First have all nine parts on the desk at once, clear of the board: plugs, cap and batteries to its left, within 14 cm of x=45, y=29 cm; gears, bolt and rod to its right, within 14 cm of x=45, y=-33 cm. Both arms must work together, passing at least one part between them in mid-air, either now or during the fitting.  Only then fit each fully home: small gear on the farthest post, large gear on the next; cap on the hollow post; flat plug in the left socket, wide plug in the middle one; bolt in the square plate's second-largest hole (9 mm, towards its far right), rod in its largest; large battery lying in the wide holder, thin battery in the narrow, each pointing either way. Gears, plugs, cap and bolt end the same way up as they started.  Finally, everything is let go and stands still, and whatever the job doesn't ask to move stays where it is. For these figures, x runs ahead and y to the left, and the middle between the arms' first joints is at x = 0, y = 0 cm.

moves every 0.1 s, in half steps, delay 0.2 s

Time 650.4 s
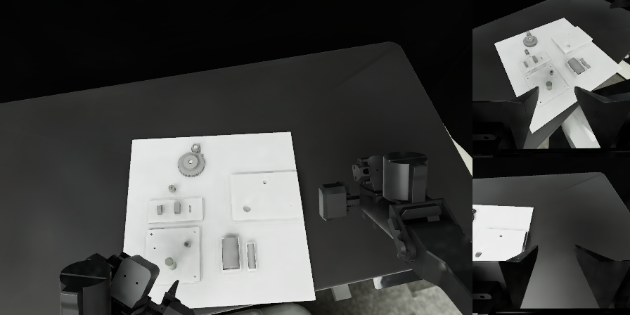C563 R558667320491574566599500513061 L468664275531574560589501454059

done
